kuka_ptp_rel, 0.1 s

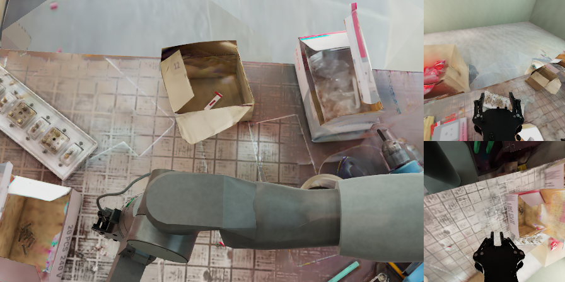R joints 82 13 -97 -105 -5 16 64, 284 122 70, 4 34 -94, 27 90 34, 16. L joints 12 64 -22 -125 -81 54 13, 471 333 212, 80 -23 -56, -26 -96 2, 70. Camera 149 -22 949, 31 3 -95, 9 -100 0

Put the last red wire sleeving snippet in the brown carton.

R: PTP_REL {A1 1.22, A2 1.69, A3 -1.48, A4 -1.02, A5 1.23, A6 0.29, A7 -0.51}
R: GRIP(16.7)
